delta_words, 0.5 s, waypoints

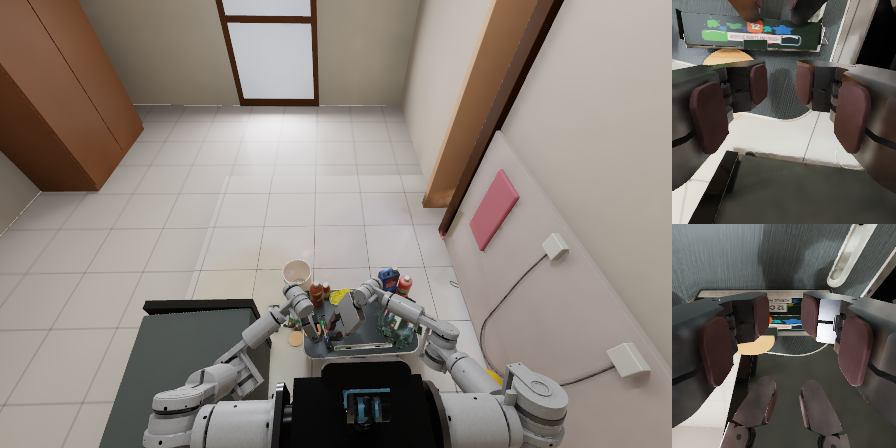R 5 1501 554, -40 90 -14, 27 -3 -96, 43. L -68 1455 527, 19 98 -3, 28 -9 -96, 39. Camera 1549, 1 76 65, 100 -2 0

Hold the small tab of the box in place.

R right 1 near 5 tipaway 0 close 1 L left 1 up 1 away 2 tipaway 0 close 1
